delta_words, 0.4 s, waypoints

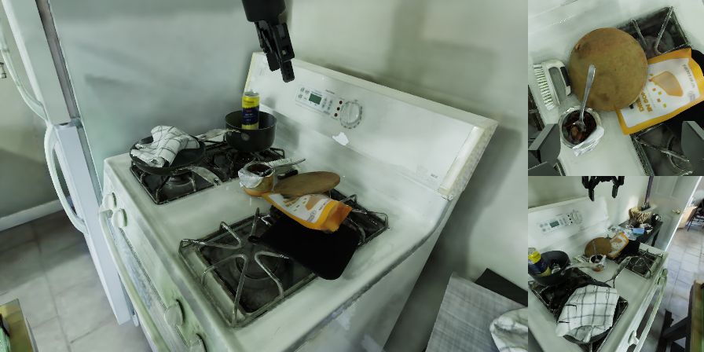R 44 156 636, 33 94 7, 26 -2 -96, 85. Camera 497, 3 54 84, 100 -6 0

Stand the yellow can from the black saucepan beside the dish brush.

R left 12 down 61 away 208 tipaway 3 ccw 9 tipright 8
